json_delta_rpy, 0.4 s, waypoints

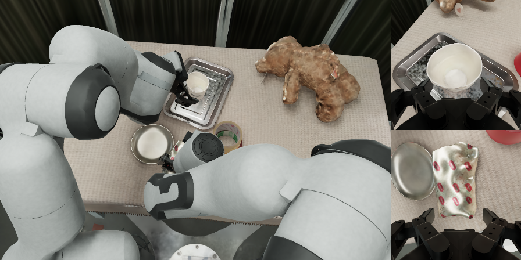R 272 81 65, 7 22 -97, -34 -91 -23, 85. L 572 72 54, 23 -60 -77, -93 -36 1, 85. Camera -5 25 1069, 39 2 -92, 9 -100 2

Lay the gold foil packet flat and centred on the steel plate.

{"right": {"position": {"x": 14.4, "y": 17.4, "z": -32.0}, "rotation": {"roll": -3.6, "pitch": 0.2, "yaw": -0.4}}, "left": {"position": {"x": -13.7, "y": 38.9, "z": 40.0}, "rotation": {"roll": -0.2, "pitch": -0.4, "yaw": 0.4}}}
